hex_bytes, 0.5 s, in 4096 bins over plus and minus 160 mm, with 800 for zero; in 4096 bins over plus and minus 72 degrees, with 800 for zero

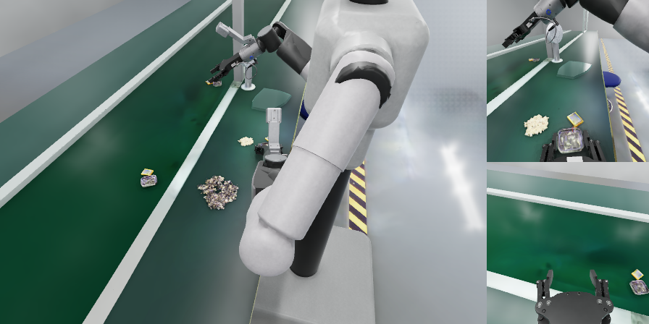R -120 523 1082, -82 57 2, 2 -1 100, 70. L 85 648 797, -2 42 91, 100 0 2, 50. Camera 663, 0 67 74, 100 0 0

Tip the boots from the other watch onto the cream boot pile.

800800800800800800000957801759800800800701
